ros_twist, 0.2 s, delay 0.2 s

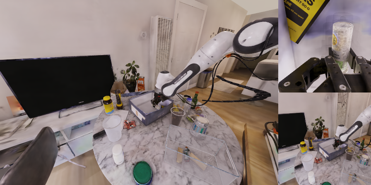R 733 -54 38, 20 -3 -98, 13 99 0, 29. Camera 331 530 527, 65 -61 -44, -69 -72 -3

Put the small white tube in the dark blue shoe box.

twist: {linear: {x: -0.001, y: 0.000, z: -0.011}, angular: {x: 0.00, y: -0.02, z: -0.01}}
gripper: {position: 0.000}
